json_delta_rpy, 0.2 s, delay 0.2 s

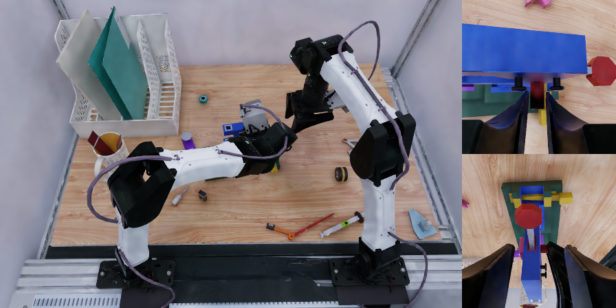R 365 -122 181, 0 1 -100, -99 -14 0, 52. L 333 -36 131, 85 -3 -53, 13 -95 27, 13. Camera -200 51 920, 53 0 -85, -1 -100 -1

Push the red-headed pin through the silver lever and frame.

{"right": {"position": {"x": -0.4, "y": -0.2, "z": -0.7}}, "left": {"grip": 0.00}}
